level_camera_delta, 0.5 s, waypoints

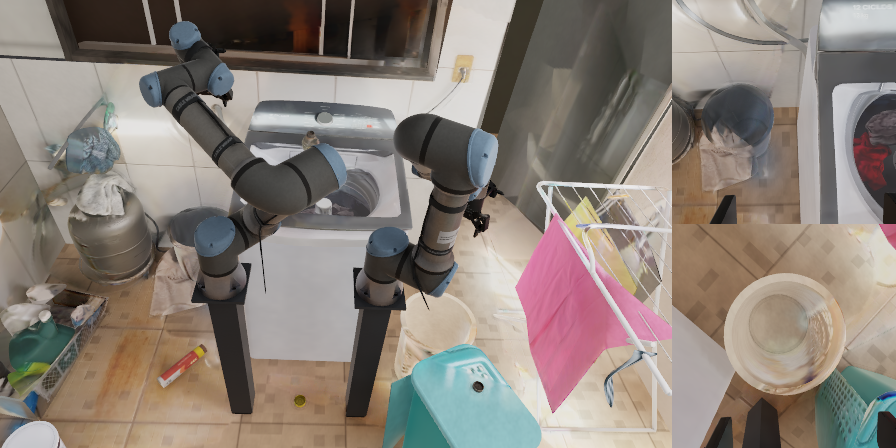R 523 1089 1170, 5 100 -3, 69 -6 -72, 87. L -348 723 1307, 1 87 49, 100 -1 -1, 88. Camera 1996, 4 68 73, 100 -6 0

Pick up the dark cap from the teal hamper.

R508554427493518507500
